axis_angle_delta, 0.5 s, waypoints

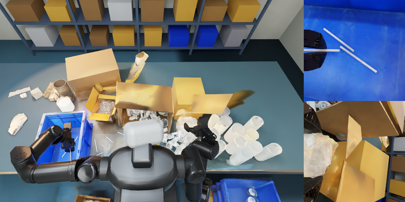R 385 -342 216, 81 19 -56, 26 -96 5, 92. L 244 546 39, -4 23 -97, 20 -95 -23, 4. Camera -189 -20 1315, 56 -3 -82, -3 -100 2

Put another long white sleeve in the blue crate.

left position: 0.5 0.1 0.6; rotation: 0.03 -0.70 -0.72 1.2; gripper: 2.6
